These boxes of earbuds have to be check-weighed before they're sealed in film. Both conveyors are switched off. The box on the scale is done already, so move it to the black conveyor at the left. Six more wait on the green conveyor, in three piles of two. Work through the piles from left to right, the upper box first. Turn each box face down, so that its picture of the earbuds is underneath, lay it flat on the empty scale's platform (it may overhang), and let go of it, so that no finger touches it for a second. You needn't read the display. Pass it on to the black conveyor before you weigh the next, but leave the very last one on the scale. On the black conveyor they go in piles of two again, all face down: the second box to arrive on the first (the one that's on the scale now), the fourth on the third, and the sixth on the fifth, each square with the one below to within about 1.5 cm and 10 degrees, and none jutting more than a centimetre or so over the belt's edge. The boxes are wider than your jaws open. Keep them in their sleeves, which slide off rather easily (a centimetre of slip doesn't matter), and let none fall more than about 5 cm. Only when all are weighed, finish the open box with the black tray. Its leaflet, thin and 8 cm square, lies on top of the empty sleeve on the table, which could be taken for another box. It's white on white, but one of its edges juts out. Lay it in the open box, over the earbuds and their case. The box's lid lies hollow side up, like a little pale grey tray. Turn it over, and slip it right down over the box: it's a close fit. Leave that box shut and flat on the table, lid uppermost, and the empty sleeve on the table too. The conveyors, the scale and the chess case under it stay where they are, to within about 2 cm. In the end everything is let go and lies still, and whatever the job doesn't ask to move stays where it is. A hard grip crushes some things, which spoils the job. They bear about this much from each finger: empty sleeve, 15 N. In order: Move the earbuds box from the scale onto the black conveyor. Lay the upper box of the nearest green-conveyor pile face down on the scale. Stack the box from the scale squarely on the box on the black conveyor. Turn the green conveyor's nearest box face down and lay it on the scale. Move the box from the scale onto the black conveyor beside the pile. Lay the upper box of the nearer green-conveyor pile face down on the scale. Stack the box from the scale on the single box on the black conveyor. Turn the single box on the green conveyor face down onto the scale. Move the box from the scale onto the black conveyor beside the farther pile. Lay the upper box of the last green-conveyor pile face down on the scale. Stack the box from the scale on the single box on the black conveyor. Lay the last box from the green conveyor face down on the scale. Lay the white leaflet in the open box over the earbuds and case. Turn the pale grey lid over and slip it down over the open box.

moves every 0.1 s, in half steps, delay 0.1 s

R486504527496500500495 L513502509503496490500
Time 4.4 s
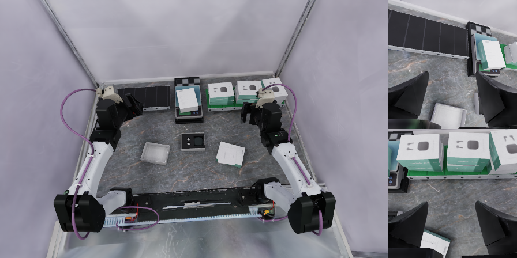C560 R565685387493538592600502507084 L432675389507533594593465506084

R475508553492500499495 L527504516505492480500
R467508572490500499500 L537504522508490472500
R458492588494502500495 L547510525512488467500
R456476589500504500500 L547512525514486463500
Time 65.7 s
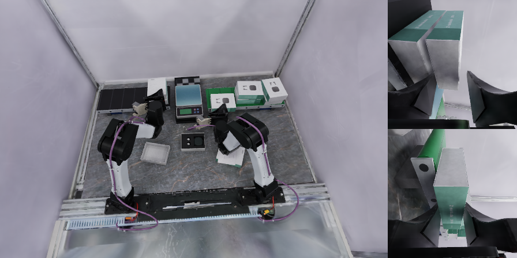C560 R538715416493504600499400504036 L455703427477518596499402518052

R492382498501500514490 L514482441486498497500
R494410498499500512490 L507482458490498495500
R472436498495500516490 L513486447496502498500
R450456501491500521490 L524492431502508498500
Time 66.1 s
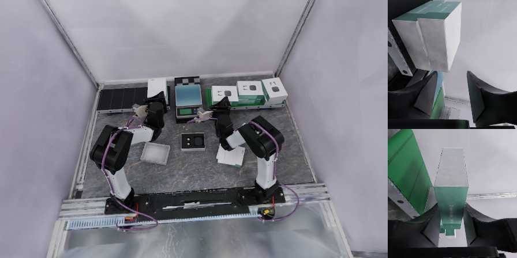C560 R538699415494500600507400500036 L458699420479522595498403522052

R430454500490498527490 L535488420506512498500
R412438496494496534490 L537488426514514497508
R410430496498498536490 L530488440520512495508
R412432496498502538490 L523502445522512495506
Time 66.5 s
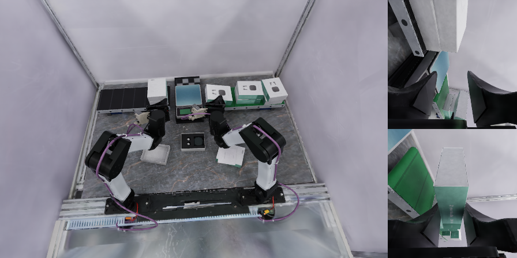C560 R528696415492504600518402505036 L463701409486523596499403523057

R430448498498502530490 L519502457520510497500
R458464497495504552490 L527512454522512497505
R484478499491504572490 L533528450522516499505
R496484500488506591490 L538548438520518501500
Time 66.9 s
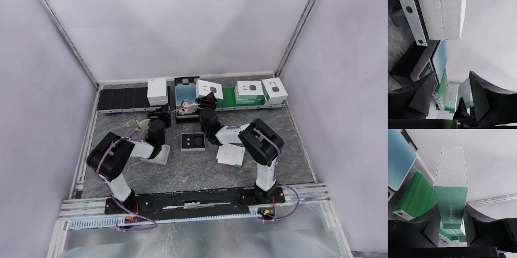C560 R518691414491503600537407506036 L466703402492516598498401516062

R496474500490506622490 L527530454516514501500
R494460500491506646490 L516496475516508497500
R496454502492506664490 L506468492516504495500
R498458502491506672490 L504474494512502497500
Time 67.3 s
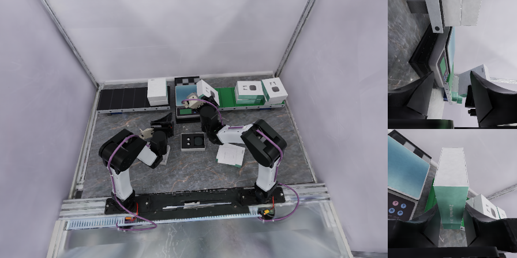C560 R517693414492505600578438509036 L469710396497512599499401512064

R494470500489504676490 L504488494506502500500
R490482495487500676490 L502496494
R488488493485498675490 L502500494
R488484495487498676490 L502504494
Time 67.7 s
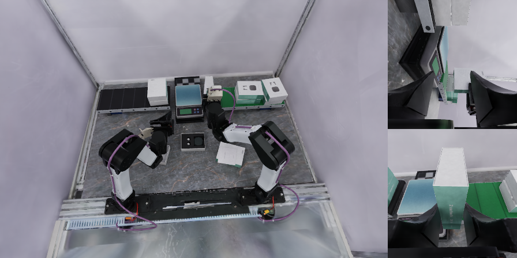C560 R519692415495505600597523504036 L469707396498508600498400508064

R486472495489500680490 L504504496
R486462495493502682490 L502502498
R456458501497506646490
R429460508499510608490
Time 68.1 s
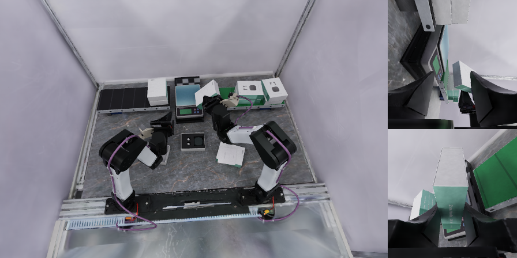C560 R518694414495508600560580497036 L470708395498508600499400508064

R407472514499514574490
R421476513499510548490
R425488509498508538490
R439504510494508534490
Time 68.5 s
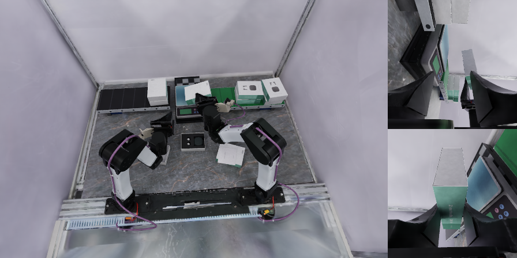C560 R506693415495507600527596494036 L470708395499508600499400508064

R433514516492508532490
R441532510492504526490
R456538501493500522490
R478534501495502516490
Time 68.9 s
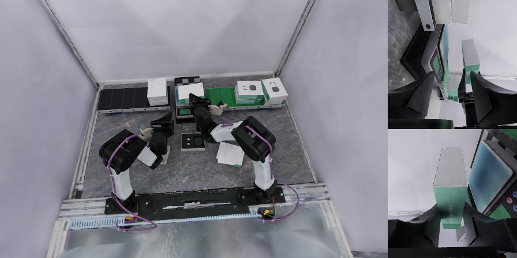C560 R498699417496511599512599490036 L470708395499508600499400508064

R488520505499504516490
R488508503501502514490
R486502503503502512490
R486500501503500510490
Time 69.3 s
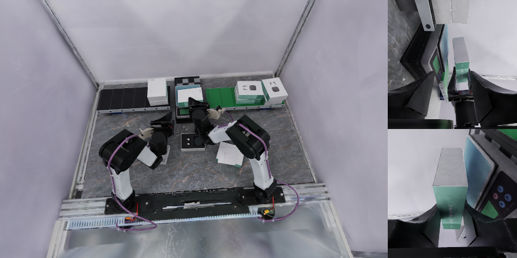C560 R498704417497513599508599487036 L470708395499508600499400508064

R484500501501500510490
R484502499501500508490
R484504499501500508490
R484500499502500506490
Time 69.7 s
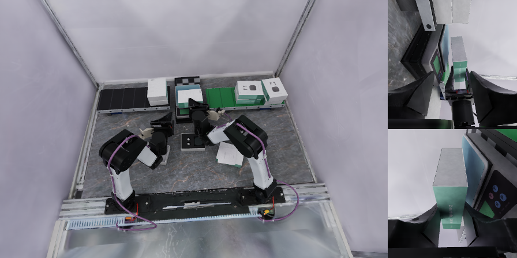C560 R497707417497513599504599487036 L470708395499508600499400508064

R484496499
R486488499
R486484499
R488484499
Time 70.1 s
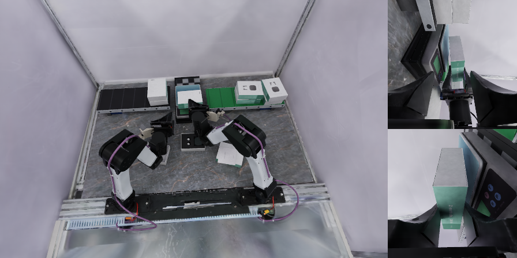C560 R497708417497513599503599487036 L470708395499508600499400508064

R488484499
R488484499
R490486501
R494488504
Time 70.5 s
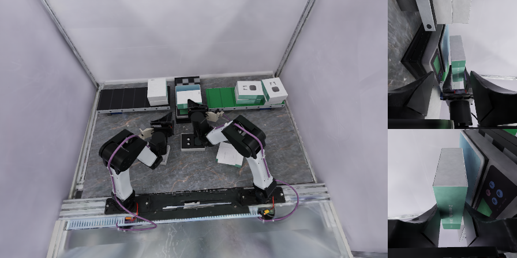C560 R495707417497512599502599488036 L470708395499508600499400508064

R500494502
hold
R502504500
hold
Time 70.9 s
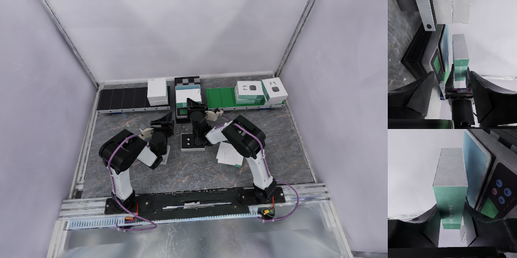C560 R495706417497512599501599488036 L470708395499508600499400508064

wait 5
R502514500 L502500500
R502524500502500500490
R502536502504502498490
R502544502506502498490
R502532500506502498490
R502512498506502500490
R502504498504500498524
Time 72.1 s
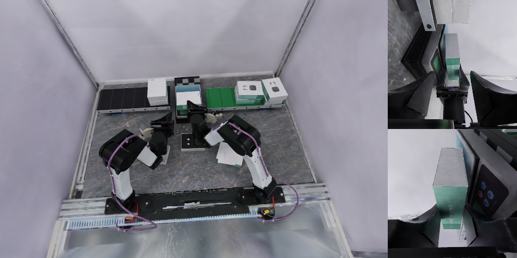C560 R495711418498511599500599489036 L470708395499508600499400508064

R502504498504500498524
R502504498502500498523
R502510498
R502514496500500494500
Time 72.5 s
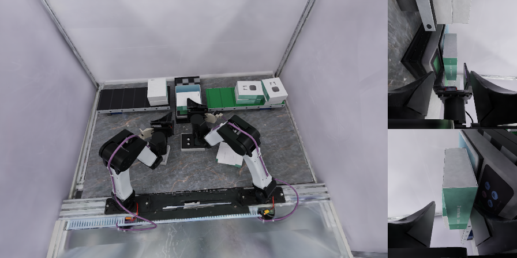C560 R495710418498509600499600491059 L470708395499508600499400508064

R502516496498500494500
R502514496
R502510496
R502508496
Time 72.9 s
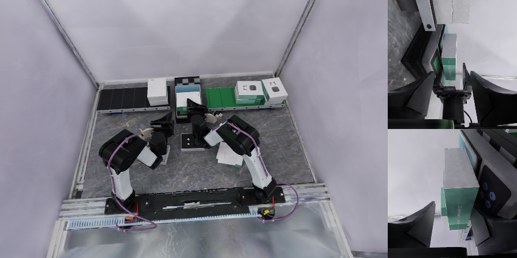C560 R495710418498508600500600492059 L470708395499508600499400508064

R502508496
R502508496
R504504474
R505500454
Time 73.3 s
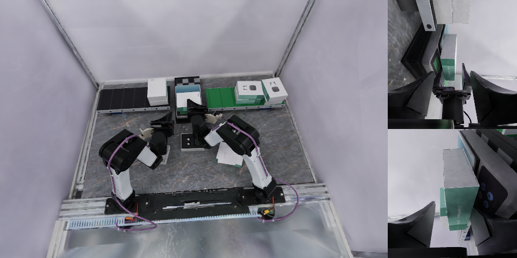C560 R496711418498509600501600491059 L470708395499508600499400508064

R504496434
R501484426
R519470453497494488500
R541454485494490476500
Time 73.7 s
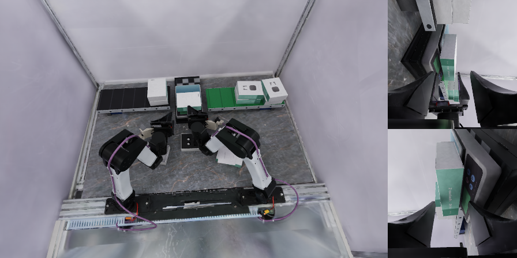C560 R496714406497511599504599489058 L470708395499508600499400508064

R563442514490486465500
R575442525485480457500
R579460525481476449500
R573484517476472442500
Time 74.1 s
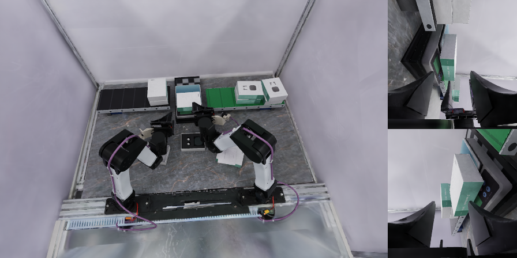C560 R505703408496512599515598489058 L470708395499508600499400508064

R567498510472470438500
R568502508470470438500 L500500500
R562500506470470442500 L530500508
R554490507475472450500 L557500516502502500500
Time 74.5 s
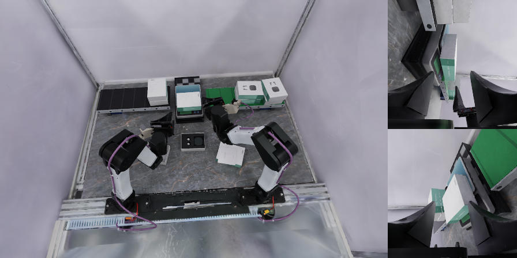C560 R518699412492523597541590482058 L470708395499508600499400508064

R542480507479474459500 L577498523
R540480505480476463500 L583498525504500500500
R542476505482476465500 L577502525
R546470507484478465500 L577506525500494502500
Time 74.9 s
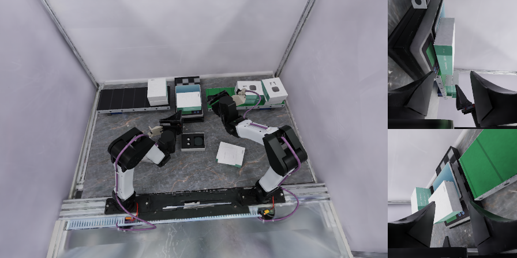C560 R526698414490534593560577478058 L483707398502505600498400505064

R534472502488482475500 L553508517498494504500
R534468502490482475500 L553508517498494504500
R536468502490482475500 L555510519498494504500
R546460507488482473500 L573510525498494504500
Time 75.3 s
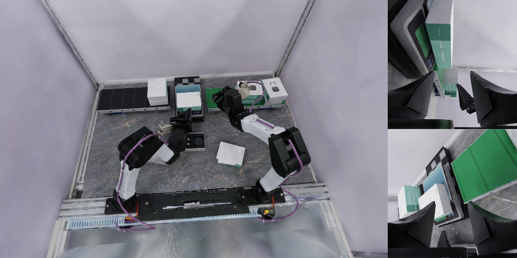C560 R532697415489543590573565478058 L495707401501503600496400503064

R538458506493486480500 L561512518498496506500
R548454509490482473500 L533514516496496508500
R558456510486480465500 L507516520496496508500
R573454519483476459500 L496516528496494508500
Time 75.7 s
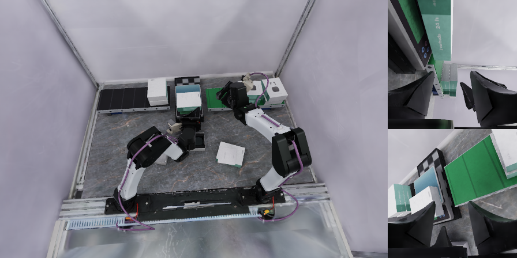C560 R539693417490548587582554480058 L504708402502502600496400503064

R579462525483476455500 L498516532496496506500
R576498529477476454500 L500516530496496508500
R574528533473476458500 L496514530496496508500
R576536537474478462500 L494512530498496506500
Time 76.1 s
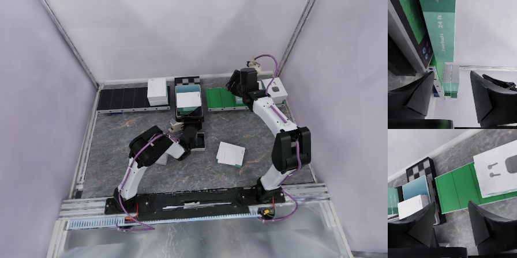C560 R549685424494552585591538484058 L506709404502503600496400503064

R575532543478480467500 L493512524498498506500
R573524547482480469500 L493510520498498506500
R567516550486480471500 L493508514498498506500
R554512537487484477500 L495502512498500506500
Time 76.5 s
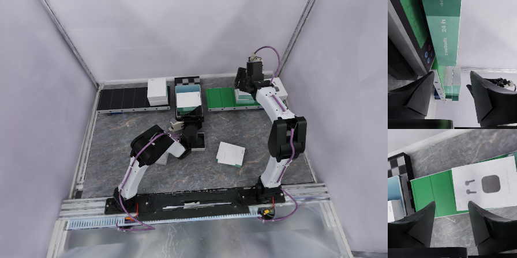C560 R561691432498561580597519487058 L506710406501503600497400503064

R548510531489486481500 L495502512498500506500
R541506525489488485500 L495504512498500506500
R536502526493488488500 L495502510
R535502524493490490500 L498502508
